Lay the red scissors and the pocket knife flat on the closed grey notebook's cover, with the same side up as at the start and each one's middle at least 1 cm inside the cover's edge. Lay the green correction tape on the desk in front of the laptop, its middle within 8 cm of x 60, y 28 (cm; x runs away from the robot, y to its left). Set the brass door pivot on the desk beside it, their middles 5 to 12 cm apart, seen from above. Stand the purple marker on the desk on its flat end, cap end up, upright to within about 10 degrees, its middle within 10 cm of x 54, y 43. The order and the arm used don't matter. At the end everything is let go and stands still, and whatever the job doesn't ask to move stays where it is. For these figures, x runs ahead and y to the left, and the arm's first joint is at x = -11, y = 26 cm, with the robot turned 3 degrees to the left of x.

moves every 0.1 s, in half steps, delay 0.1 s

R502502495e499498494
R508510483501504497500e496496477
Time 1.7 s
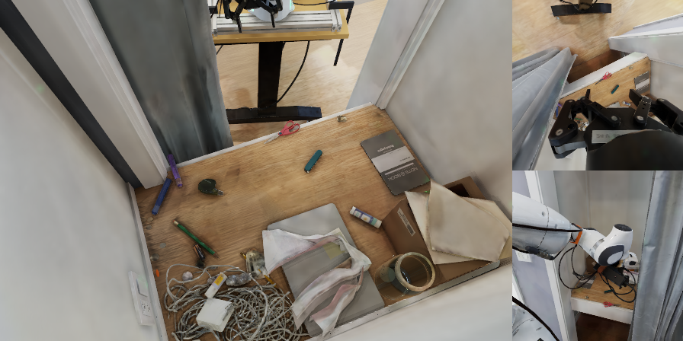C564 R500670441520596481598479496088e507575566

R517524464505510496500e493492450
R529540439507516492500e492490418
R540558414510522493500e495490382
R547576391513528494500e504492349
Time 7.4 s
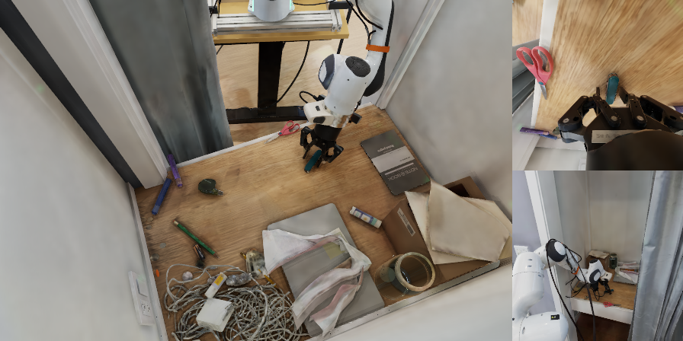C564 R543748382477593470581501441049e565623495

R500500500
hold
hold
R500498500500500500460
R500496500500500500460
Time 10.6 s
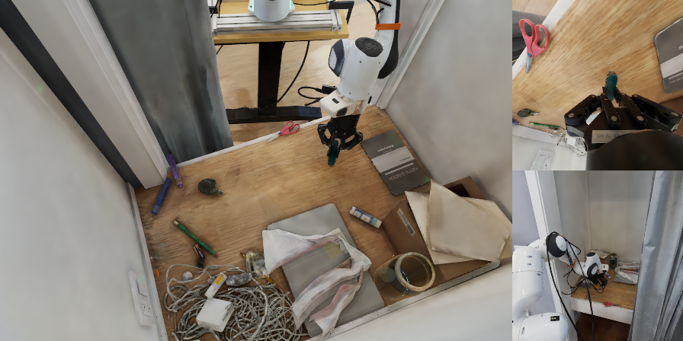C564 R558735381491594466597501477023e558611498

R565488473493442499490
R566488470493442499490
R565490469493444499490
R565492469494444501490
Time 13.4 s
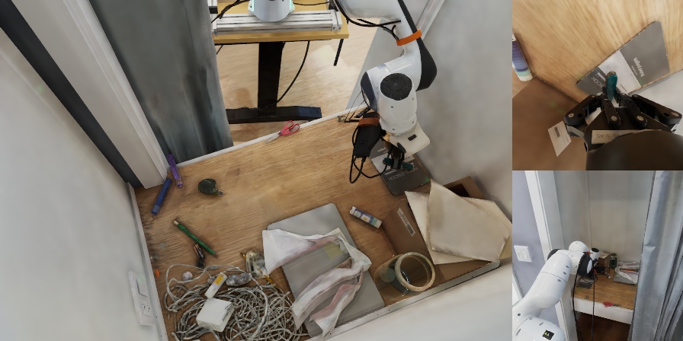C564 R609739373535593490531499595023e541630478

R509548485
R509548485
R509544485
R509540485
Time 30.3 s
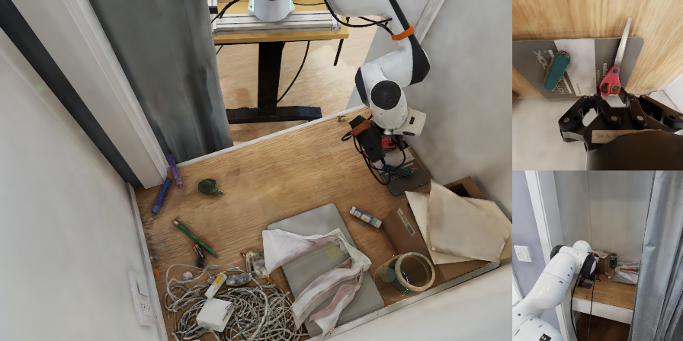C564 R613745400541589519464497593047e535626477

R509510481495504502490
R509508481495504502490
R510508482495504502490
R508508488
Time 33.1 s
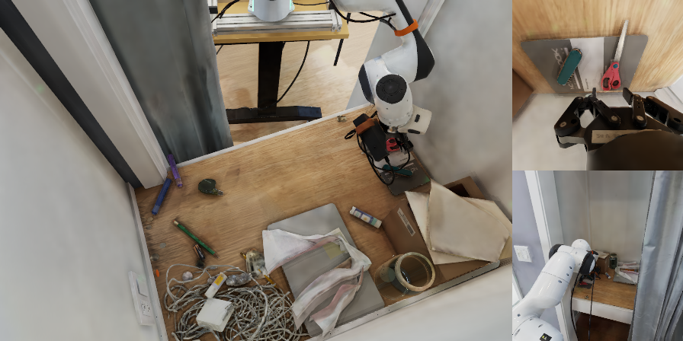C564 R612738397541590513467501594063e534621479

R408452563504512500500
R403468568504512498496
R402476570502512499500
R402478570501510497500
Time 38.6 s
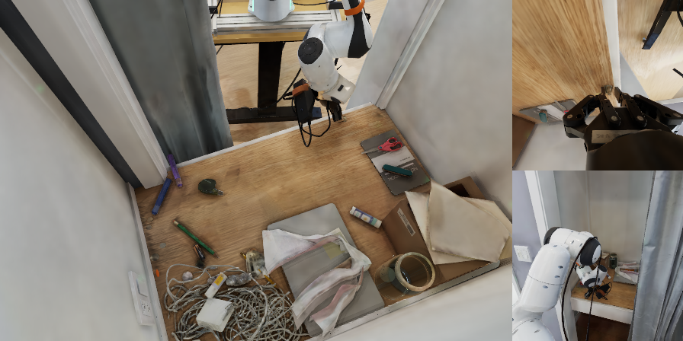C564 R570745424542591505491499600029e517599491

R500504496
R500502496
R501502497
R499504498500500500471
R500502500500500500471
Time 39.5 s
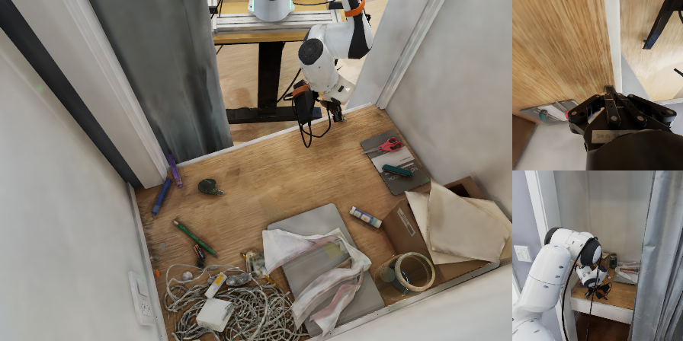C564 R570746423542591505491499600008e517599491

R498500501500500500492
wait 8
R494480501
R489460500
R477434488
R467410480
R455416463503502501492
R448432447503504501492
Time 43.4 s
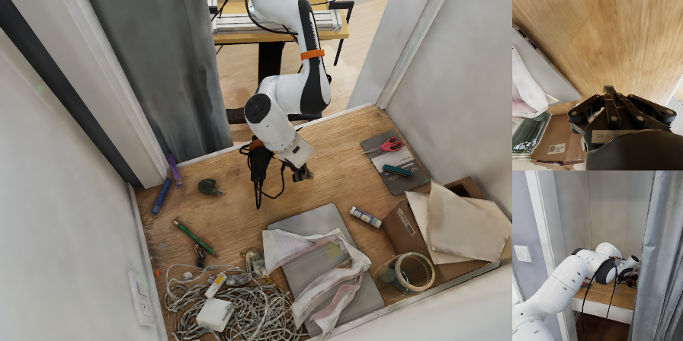C564 R537739366543590497502503600008e508625475

R489528494508502503492
R489522496508502503492
R490520498506502504492
R491518500506502504492
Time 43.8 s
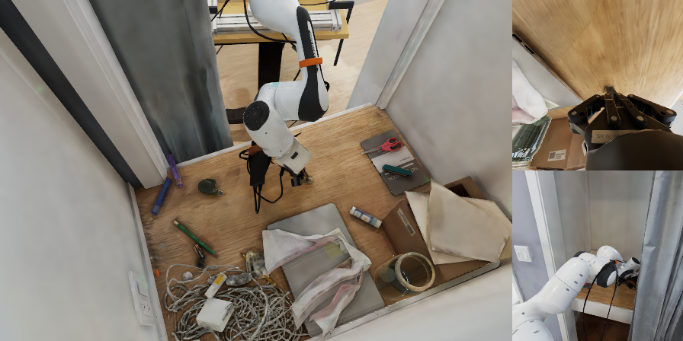C564 R536743364544590497502502600008e508629473

R492518501506502504492
R491516500506502504492
R491516500506502504492
R491512500504502505492
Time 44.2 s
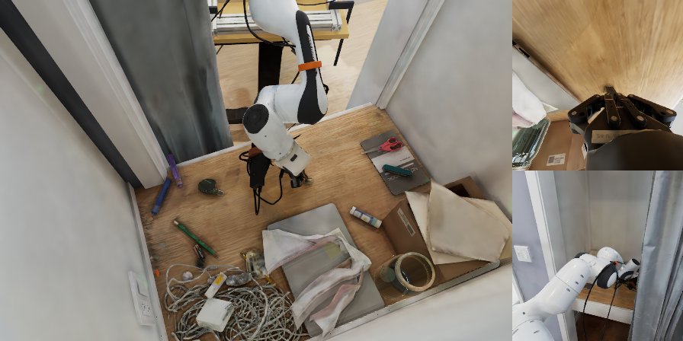C564 R536745364544590498502501600008e508631472

R491508500504502505492
R491506500504502505492
R491506500504502505492
R491506500504502505492
R491506500504502505492
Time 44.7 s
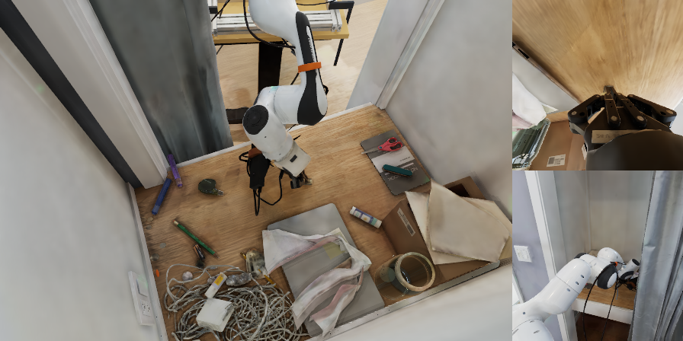C564 R536746364544590498502501600008e508632472

R492506501506502504492
R495506502
R497506503
R497506503
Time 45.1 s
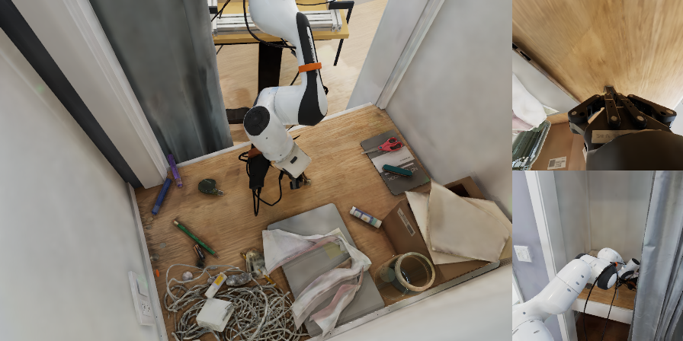C564 R536746364542591499503500600008e508632472

R497506503
R497506503
R497504503
R497504503
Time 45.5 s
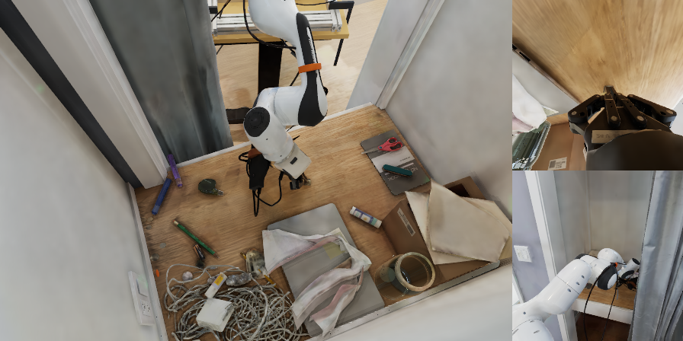C564 R536746364542591500503499600008e508633472

R497504503500500500524
R497504503500500500524
R497504503500500500523
R502496499497500499514
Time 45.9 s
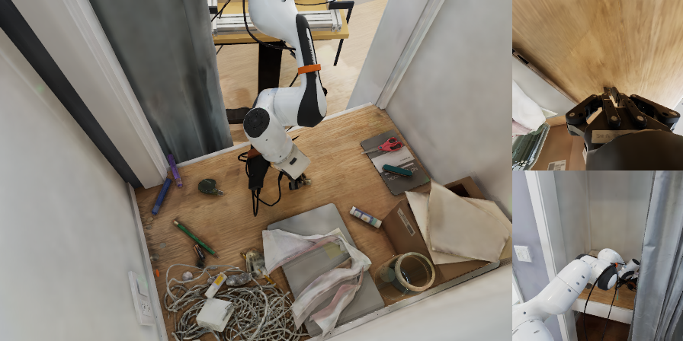C564 R535747365542591500503498600027e508633472

R504496500497500499505
R505492498
R505492498
R505492498
R505492498
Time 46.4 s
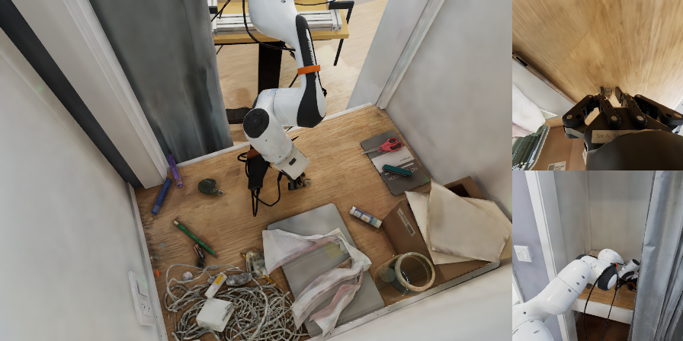C564 R535747365542591500503499600032e508634472

R504492500
R503492503
R502492504
R502474504
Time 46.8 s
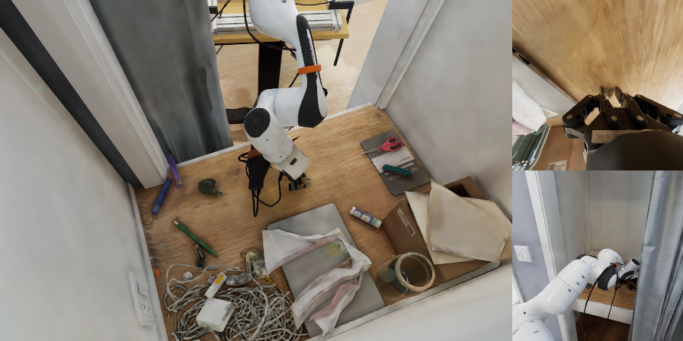C564 R535747364541591499503500600032e508633472

R500454504
R490430502501500502500
R479412503502500504500
R451422504503500512507
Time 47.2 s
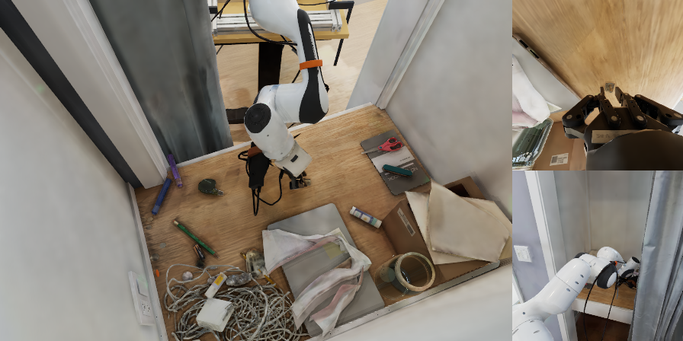C564 R535741362541591497503502600032e508630473

R423438504505500520507
R413460506504500524505
R405480503506502528507
R404490501505502531507
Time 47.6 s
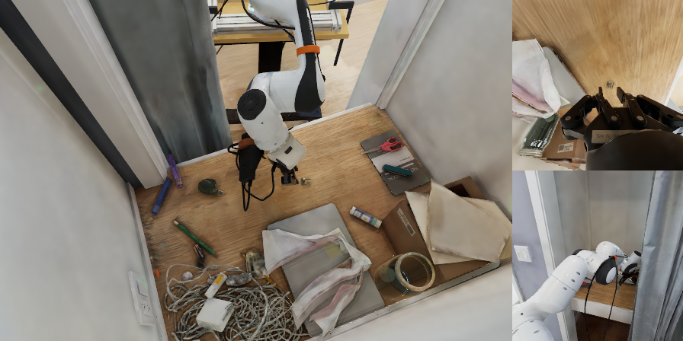C564 R524731360533594495502504600041e507624475

R403494498506502532505
R431496498504502524500
R431494492504504524507
R423492489503504527507
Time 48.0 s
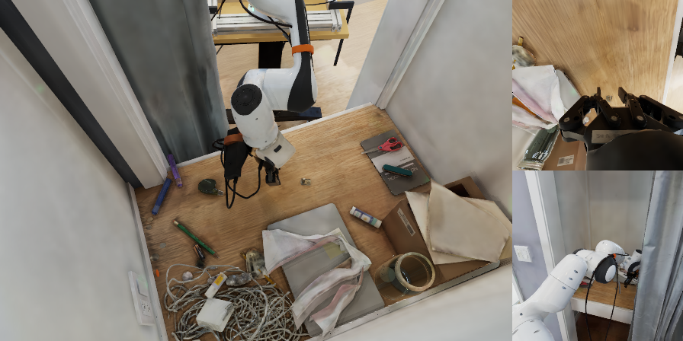C564 R512731360522597495501505600048e507623475

R407490483503504531500
R430492485503502525500
R426492483503502525506
R421494481503504527506
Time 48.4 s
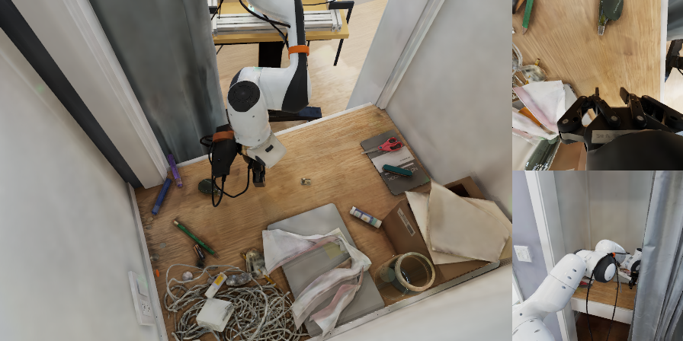C564 R501729359510599494501506600055e508623475

R407496478502504530500
R430500481502504523500
R429504479503504525507
R421504476502504528507
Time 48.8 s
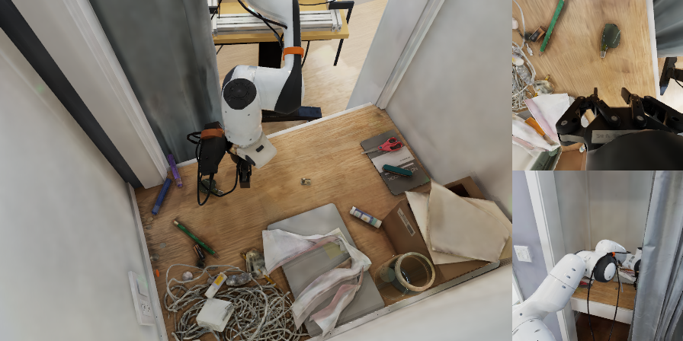C564 R489727358500600493500507600061e507624475

R411502472501504532505
R403502469500504533505
R405502470500504533505
R419502471500504529505
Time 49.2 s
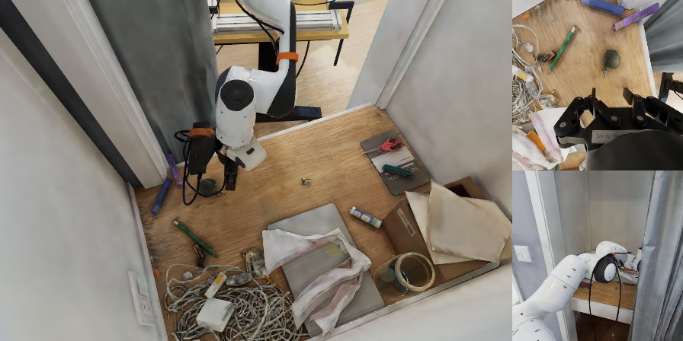C564 R478726356488599493499507600069e507627474

R433512473500504524500
R445518474498504521500
R453524477499504518500
R462524478498502516500
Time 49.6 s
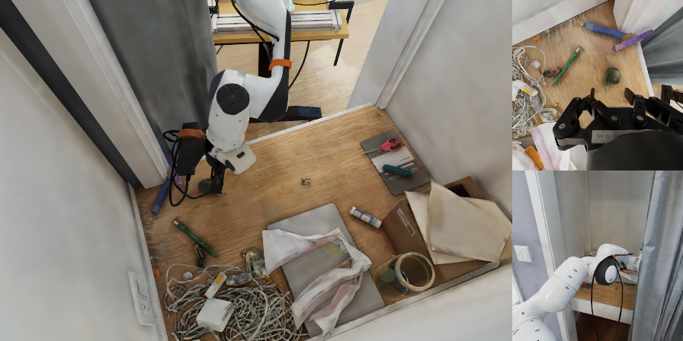C564 R468727355479598493499507600071e506631473

R470524478499502513500
R478524479499502512500
R482524480498504510500
R483524481497504508500
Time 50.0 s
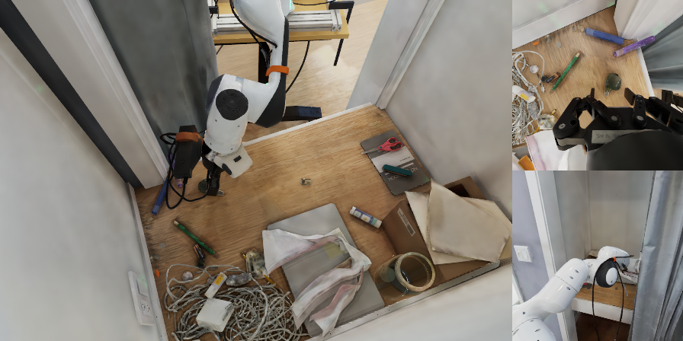C564 R465730354476597493498507600071e506634472

R483520481497504508500
R486520482497504508500
R486518482499504507500
R488516483499504507500
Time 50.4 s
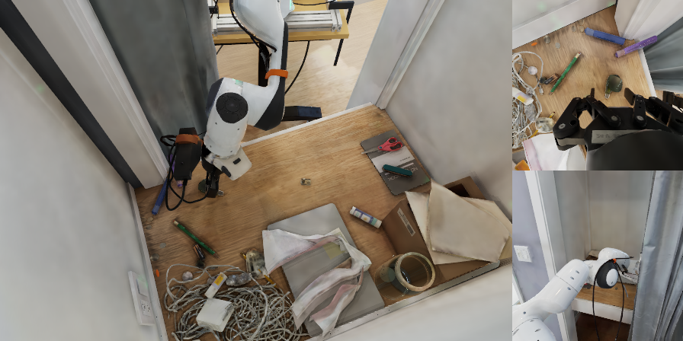C564 R464732354475597493498507600071e506636471

R488512483498504505500
R489510485498504505500
R490506487498504505500
R490506487498504505500
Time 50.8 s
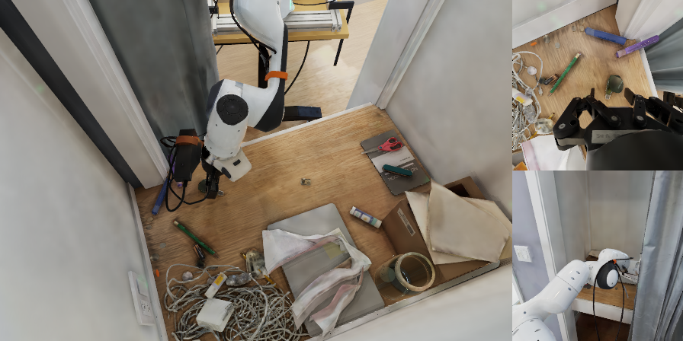C564 R463733353475596493498507600071e506637471

R490506487498504505500
R492504486
R494500487
R497496488
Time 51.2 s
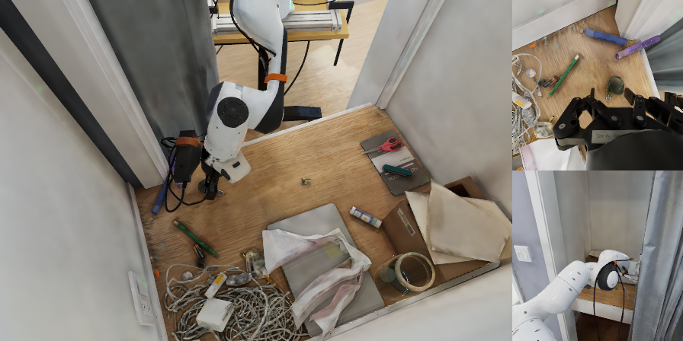C564 R462734353473596492500508600071e505639471

R499492494
R499492498
R502494504
R501498506
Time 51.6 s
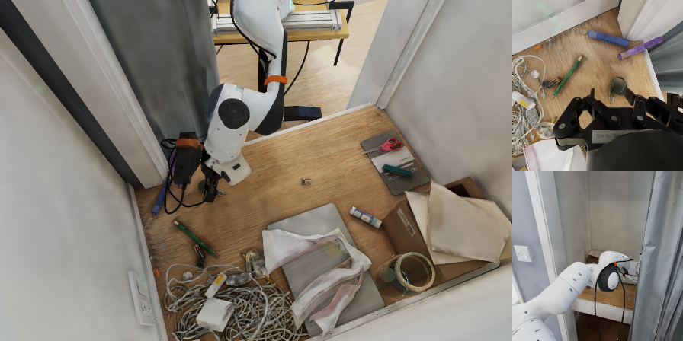C564 R462733351472596492500509600071e505640470

R502500505
R502500505
R502500504
hold
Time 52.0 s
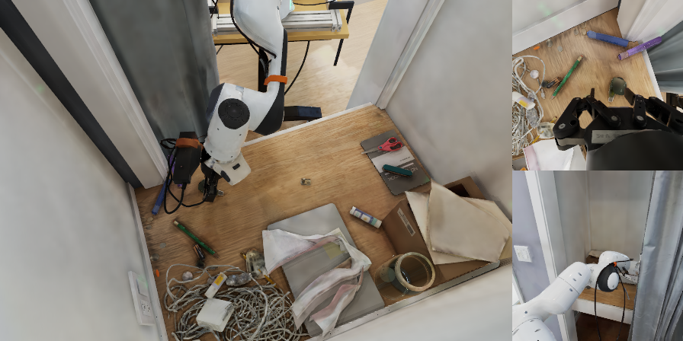C564 R462734351472596492500508600071e505640470

hold
R502502510503504497500
R504504518505508491500
R506506528509514485500
R508506532508520479500
R511508530508522474500
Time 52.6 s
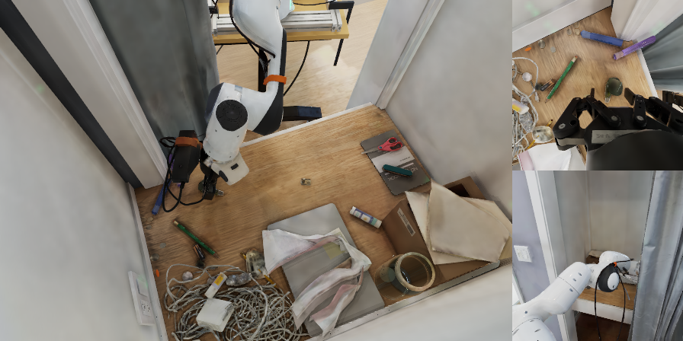C564 R461735355474596497504504600071e504640471

R512512527506520475500
R509528516504514479500
R507542506500508485500
R507540497500506489500
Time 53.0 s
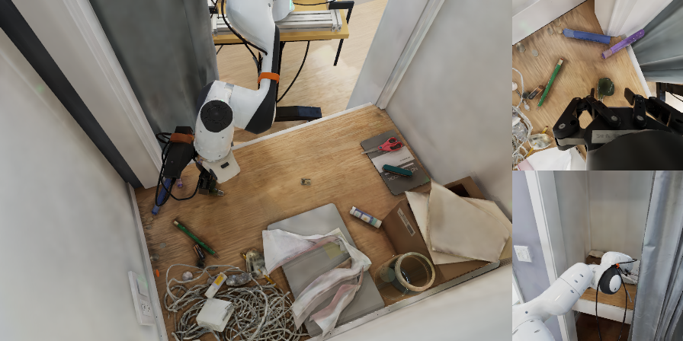C564 R461736360482598503513499599071e502641471

R507542492499504492500
R508538488497502493500
R505534487495502494500
R505526487495500494500
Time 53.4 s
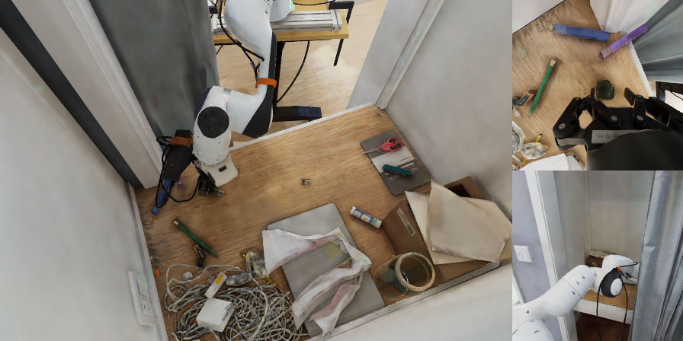C564 R460743361483598505515497599071e500645470

R504524485495500494500
R506522484495500494500
R506522484493500494500
R506520484495500494500
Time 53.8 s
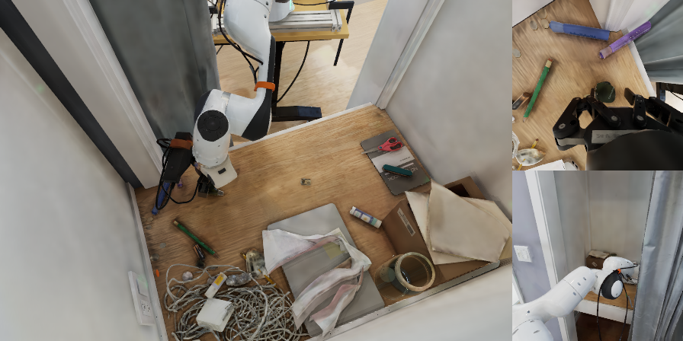C564 R460745362483598506515497599071e500647470

R506520484493500494500
R505514482493500494500
R506512484493500494500
R507508481493500494500
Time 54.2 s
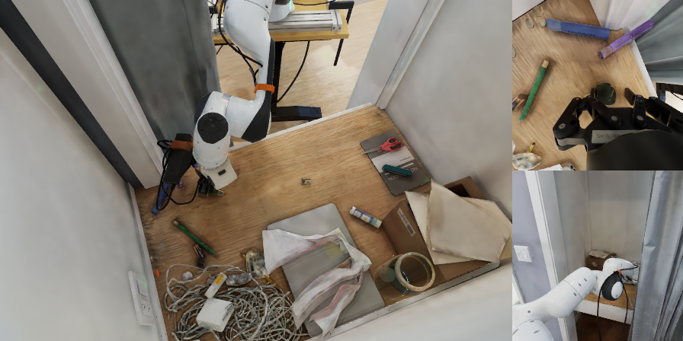C564 R459747362483598506515497599071e500648470

R507506481493500494500
R507506481493500494500
R508506483493500494500
R507506486493500494460
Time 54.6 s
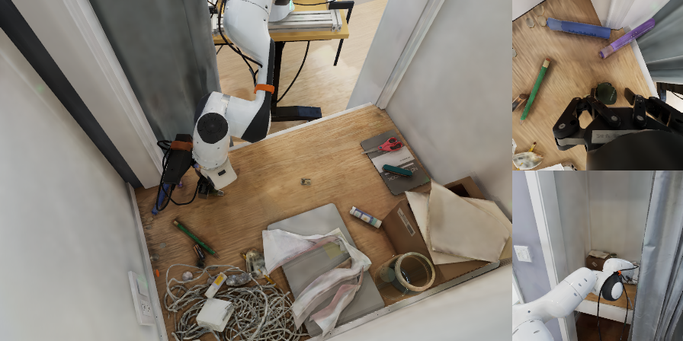C564 R460747361484599505515498599071e499649470

R504506489496500495460
R502504495498500496460
R501502497499498498460
R500500500500498500460
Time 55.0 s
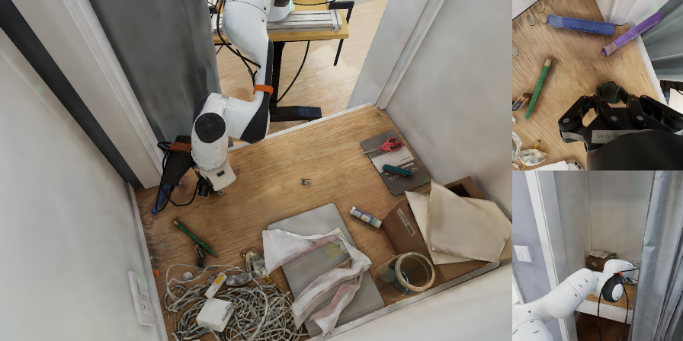C564 R460748360486599503516499599048e499650470

R501500502500498500460
R501500502500498500460
R501500502500498500460
hold
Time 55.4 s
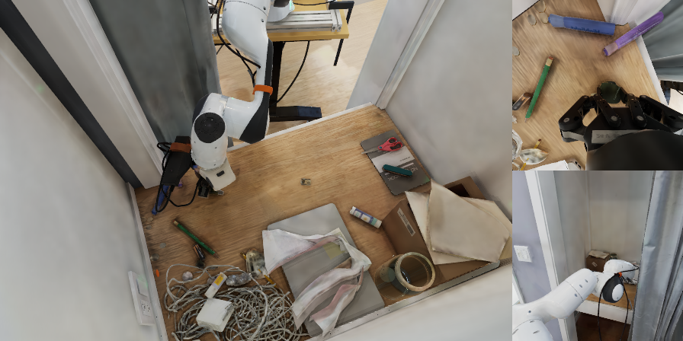C564 R460748359486599502515500599047e499650470

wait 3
R502500504
R502500504
R502500504
R502500504
R502500504
R502500504
R502500504
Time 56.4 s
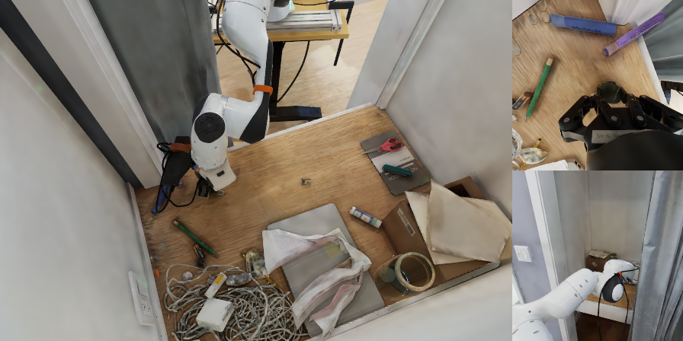C564 R460748359486599502515500599047e499650470

R502500504
R502500504
R502500504
hold
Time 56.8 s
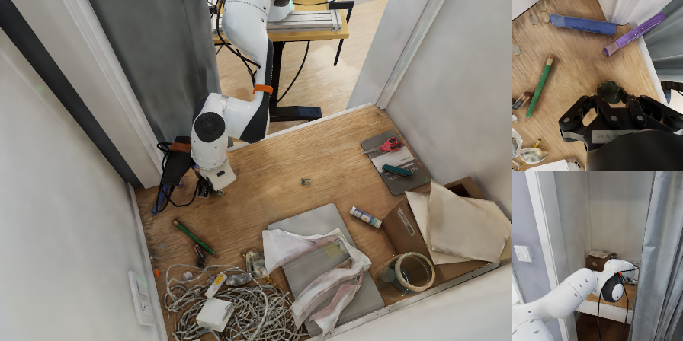C564 R460748359486599502515500599047e499650470

hold
hold
R505480502
R509460500
R522436501502510499490
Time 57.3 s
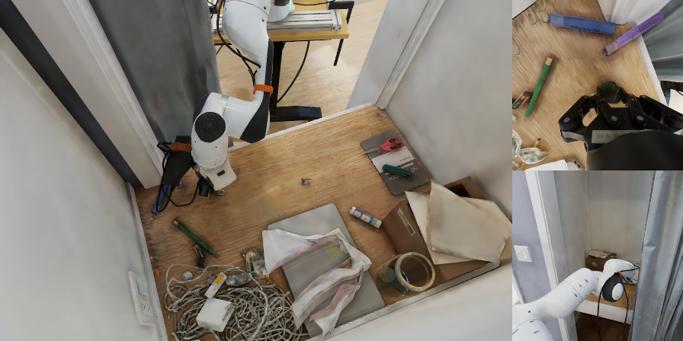C564 R461747360486599502515500599047e499649470

R533416500500518500490
R541420508503534501490
R546432514503544503490
R546452519503552503490
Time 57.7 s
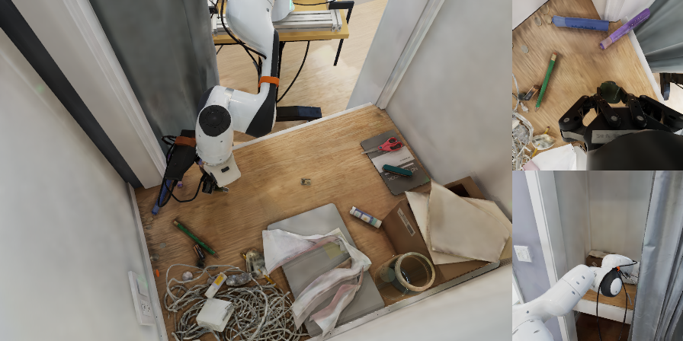C564 R467738359488599504525500597047e502643470

R544470520502556504490
R540482521502558504490
R538486522502560504490
R539484520502560504490
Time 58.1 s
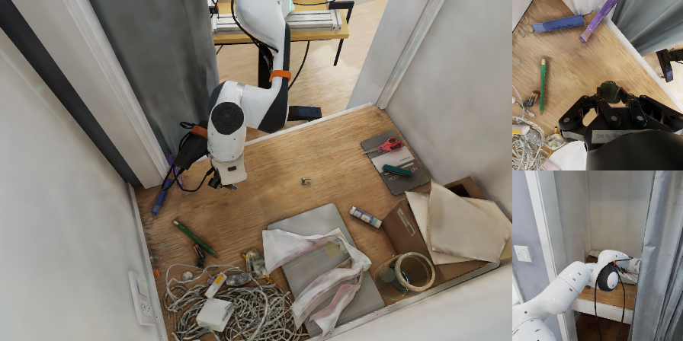C564 R475736362489599507550499587047e507639471

R539482518502560504490
R540482517502560504490
R540482517502560504490
R540482517502558504490
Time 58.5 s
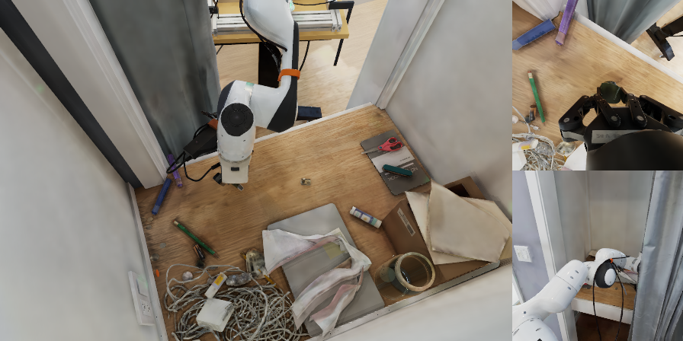C564 R481737364492599510570499572047e510638471

R540482517502558504490
R542482516502558504490
R542482516502560504490
R542482516502560504490
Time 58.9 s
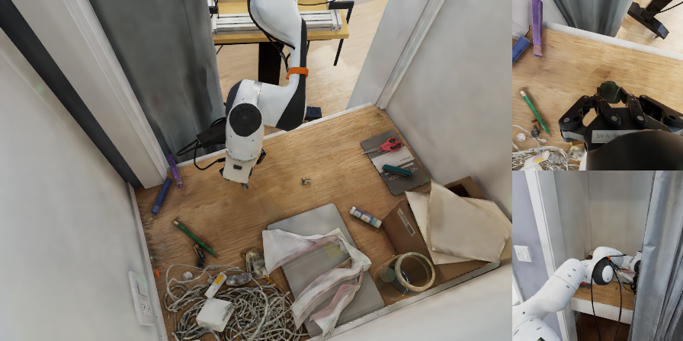C564 R489737366495599512588498547047e513636471

R542484516502560504490
R543484518502558504490
R543482518502558505490
R542482516502558505490
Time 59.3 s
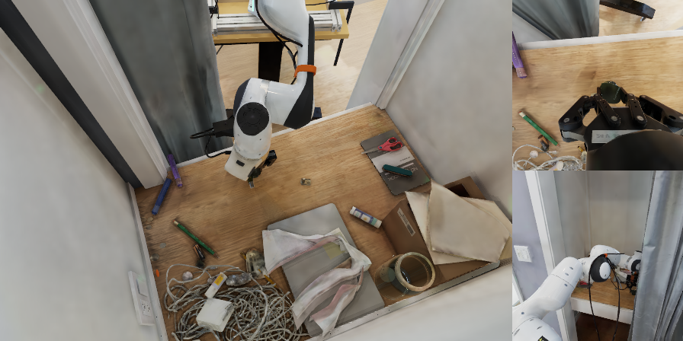C564 R497737369499599514598498520047e517634472

R542482516502558504490
R543484513502558504490
R541484514500558504490
R542484512500558504490
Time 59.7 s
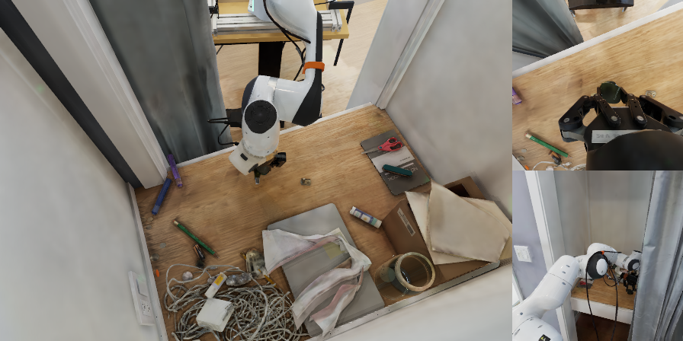C564 R503737371502599515600498496047e520631473

R544484511498558505490
R543488509498558505490
R543490507498558505490
R538496507498554505490
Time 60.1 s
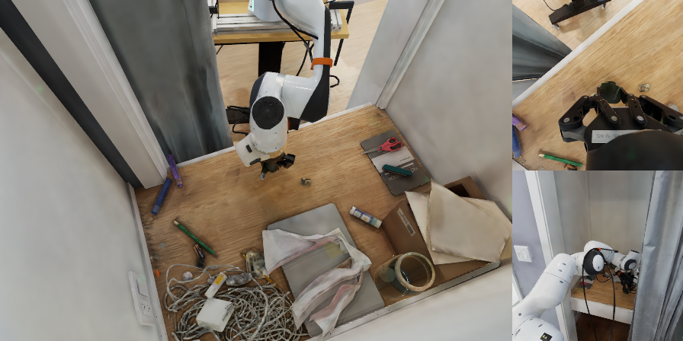C564 R511737374506599515594499465047e524628474

R536502506498550505490
R530512504497544503490
R525520502497538503490
R514512498497526503490
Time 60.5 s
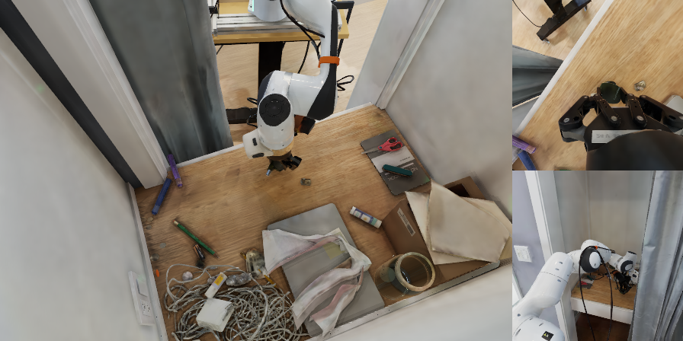C564 R517739376509599513585499447047e527626475

R506514493498518505490
R502512490497512503490
R501514487497510503490
R502516484497508503490
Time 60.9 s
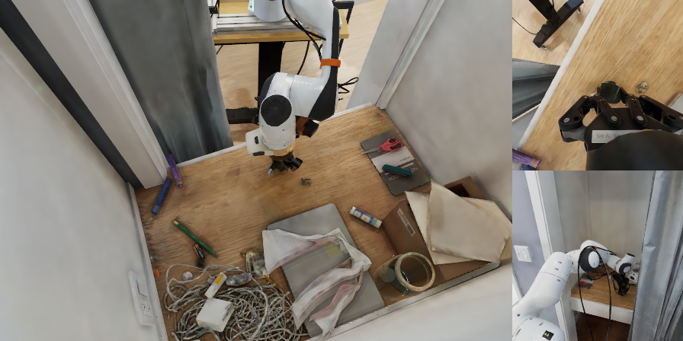C564 R518743377510599513580500440047e528626475

R501518482497506503490
R502518479498504505490
R502520479498504505490
R504518479
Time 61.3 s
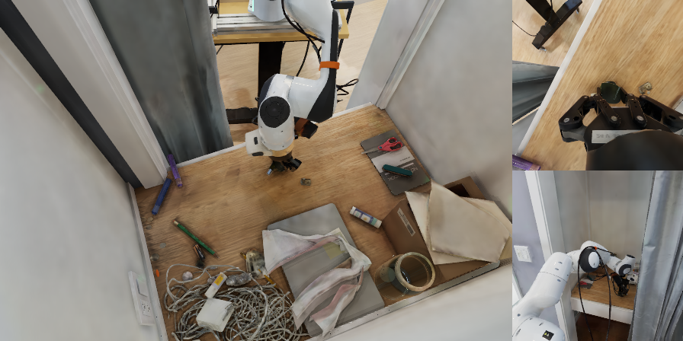C564 R518745378510599513579500439047e529627475

R503516477
R502512475
R502506475
R504504474
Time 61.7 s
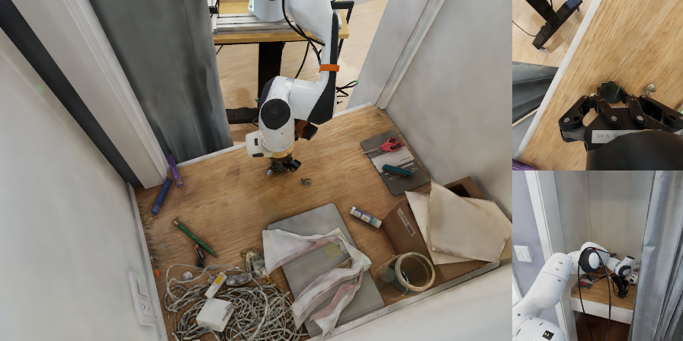C564 R518747378509599513579501439047e529628475

R503502472
R504502474
R504502474
R504500474
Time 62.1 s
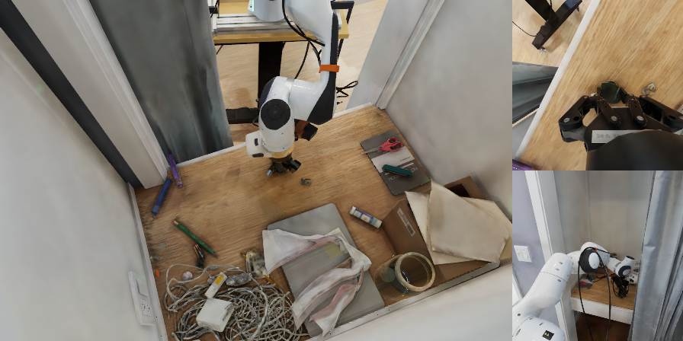C564 R518748378509599513579501438047e529628475

R504500479
R500500485
R497500493
R495500498
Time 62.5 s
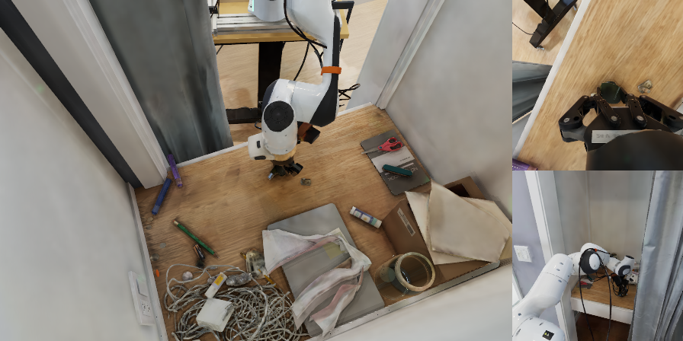C564 R519748375509599511578500438047e529630474

R492500501
R493500503
R494500505
R496500506
